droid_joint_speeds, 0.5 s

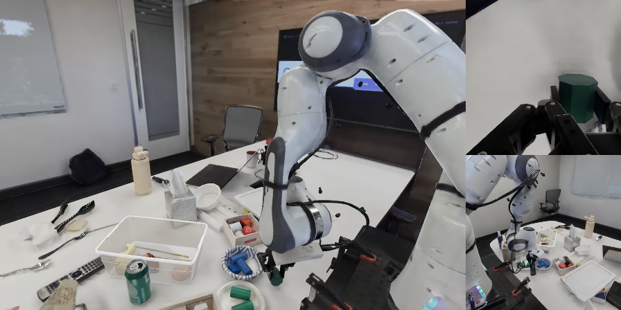R joints -2 45 11 -150 30 197 10, 346 24 45, 1 0 -100, 55 83 1, 38. Camera 79 545 657, 63 -70 -35, -74 -68 3

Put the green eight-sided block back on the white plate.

[0.85, -0.11, -0.36, 0.26, 0.18, -0.42, 0.37, 1.00]
